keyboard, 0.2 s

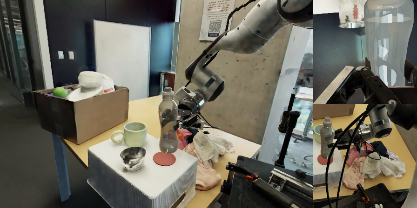R 60 266 579, -58 22 -78, 79 -8 -61, 52. Camera 557, 2 30 95, 100 -5 0

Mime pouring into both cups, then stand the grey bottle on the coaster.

> f12 x39
